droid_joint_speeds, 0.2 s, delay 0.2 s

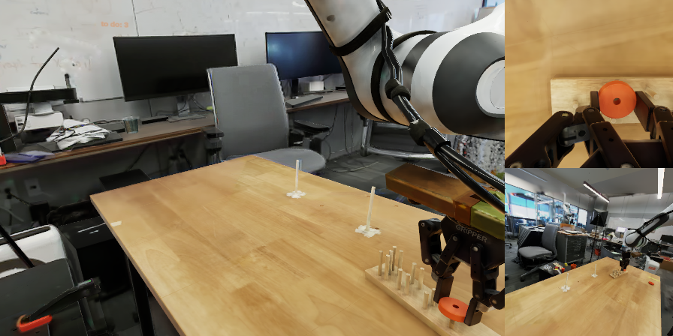R joints -19 43 1 -99 -1 134 -8, 602 -193 47, -12 5 -99, 17 99 3, 36. Camera 210 -357 357, 50 81 -31, 84 -54 -7

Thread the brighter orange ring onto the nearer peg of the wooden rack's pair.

[0.00, 0.01, 0.00, 0.00, 0.00, 0.01, 0.00, 1.00]
